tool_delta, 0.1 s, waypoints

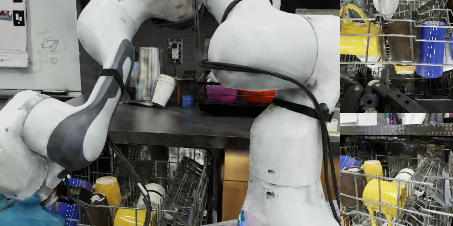R -234 382 740, 13 64 75, -99 0 17, 88. Camera 294, 0 23 97, 100 0 0

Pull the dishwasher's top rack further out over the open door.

done
